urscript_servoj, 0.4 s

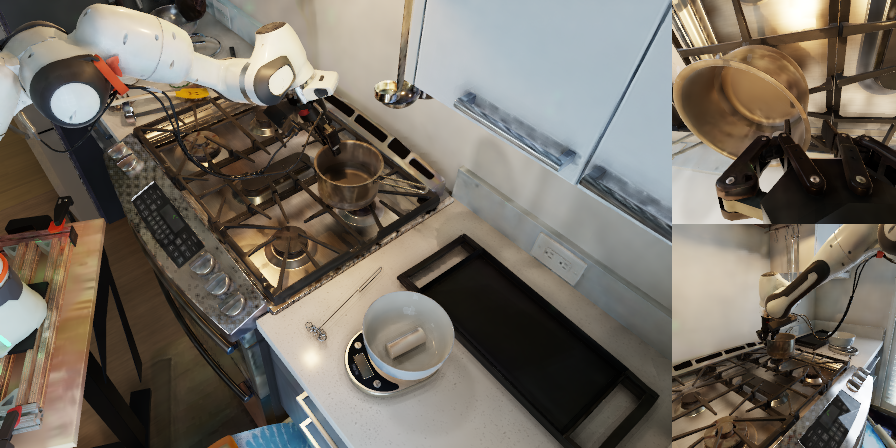R joints 21 46 3 -78 -26 140 22, 761 286 137, 37 -11 -92, -26 94 -22, 45. Camera 556 -677 940, 15 65 -74, 98 -21 1
servoj([0.3724, 0.7956, 0.0508, -1.3543, -0.4451, 2.4353, 0.3866])
rq_move(125)

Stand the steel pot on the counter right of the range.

servoj([0.3637, 0.8274, 0.0537, -1.3236, -0.4437, 2.4616, 0.3761])
rq_move(126)
